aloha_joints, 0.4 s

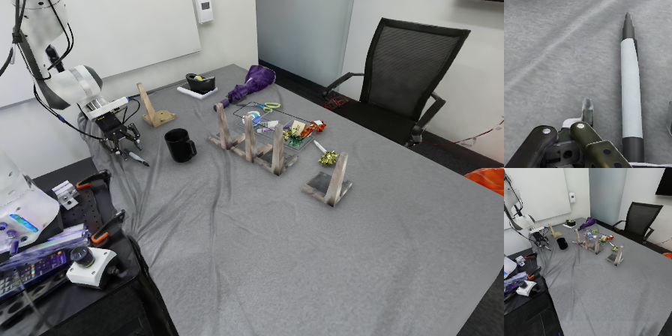R joints 26 35 22 -134 -59 120 -7, 311 192 19, 18 -67 -72, -97 -26 0, 62. Camera 263 -713 611, 40 62 -68, 81 -59 -6
[0.462, 0.616, 0.376, -2.337, -1.026, 2.086, -0.124, 0.70]

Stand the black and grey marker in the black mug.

[0.458, 0.612, 0.379, -2.345, -1.021, 2.089, -0.133, 0.70]
